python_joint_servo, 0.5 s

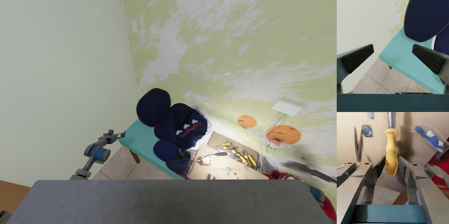R joints 80 -68 -64 -73 25 75 -23, 176 -574 33, 1 1 -100, -14 -99 -1, 34. L joints -79 -90 103 -102 17 45 -19, 570 403 223, 75 1 -67, 2 -100 0, 93. Torso joints 248. Base. Camera 51 -1 1011, 69 0 -73, 0 -100 -1
right.servo_j([1.395, -1.189, -1.110, -1.279, 0.443, 1.307, -0.409])
right.gripper.move(0.034)
left.servo_j([-1.386, -1.577, 1.790, -1.778, 0.291, 0.786, -0.326])
left.gripper.move(0.093)
torso.move(0.248)
base.move(0.000, 0.000, 0.000)

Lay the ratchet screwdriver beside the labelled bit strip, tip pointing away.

right.servo_j([1.385, -1.242, -1.023, -1.363, 0.392, 1.378, -0.159])
right.gripper.move(0.017)
base.move(0.000, 0.000, 0.001)
